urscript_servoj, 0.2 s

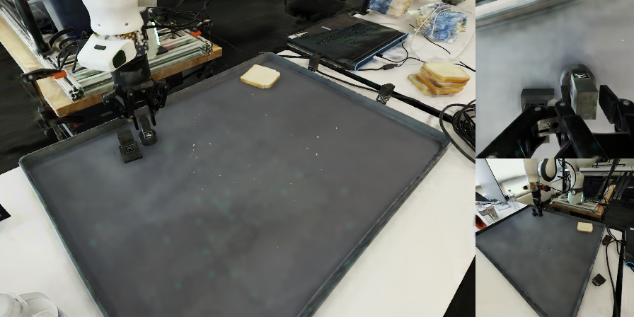R joints -3 8 -21 -154 10 163 -18, 369 -180 46, 0 0 -100, 26 97 0, 36. Camera 893 -380 466, -50 48 -72, 67 74 3
servoj([-0.0595, 0.1375, -0.3604, -2.6902, 0.1710, 2.8416, -0.3105])
rq_move(150)

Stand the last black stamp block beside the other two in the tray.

servoj([-0.0467, 0.0917, -0.3850, -2.6973, 0.1158, 2.8090, -0.2692])
rq_move(153)
